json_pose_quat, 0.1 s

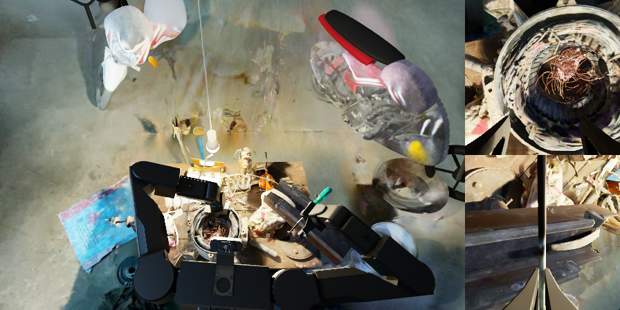R 298 -306 390, 32 24 -92, 55 74 39, 5. L 302 53 267, -28 -12 -95, 12 98 -16, 61. Camera -107 -27 1446, 54 3 -84, 7 -100 1
{"right": {"position": [0.298, -0.306, 0.390], "rotation": [0.112, 0.315, 0.927, 0.170], "gripper": 0.005}, "left": {"position": [0.302, 0.053, 0.267], "rotation": [0.137, -0.070, -0.986, 0.069], "gripper": 0.061}}

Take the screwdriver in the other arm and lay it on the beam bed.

{"right": {"position": [0.304, -0.321, 0.388], "rotation": [0.126, 0.396, 0.890, 0.187], "gripper": 0.000}, "left": {"position": [0.285, 0.067, 0.255], "rotation": [0.149, -0.119, -0.980, 0.054], "gripper": 0.062}}
